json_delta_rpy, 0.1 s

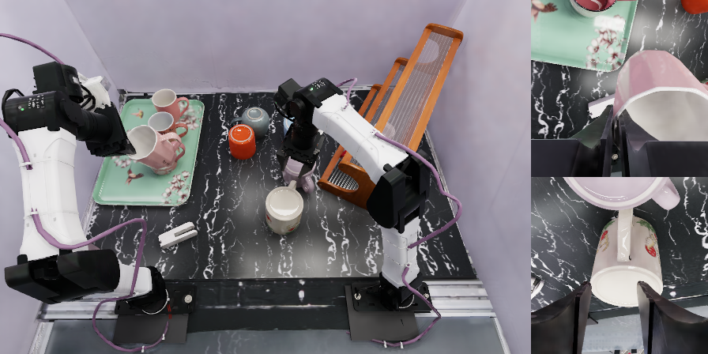R 303 -56 165, 7 4 -100, -41 -91 -6, 45. L 285 332 289, 54 -10 -84, 19 -95 23, 5. Camera -126 17 852, 51 0 -86, -1 -100 -1

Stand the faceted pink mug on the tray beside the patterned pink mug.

{"right": {"position": {"x": 0.5, "y": 0.3, "z": 0.3}}, "left": {"position": {"x": 12.3, "y": 15.6, "z": -11.4}, "rotation": {"roll": 2.9, "pitch": 2.0, "yaw": -3.4}, "grip": 0.00}}
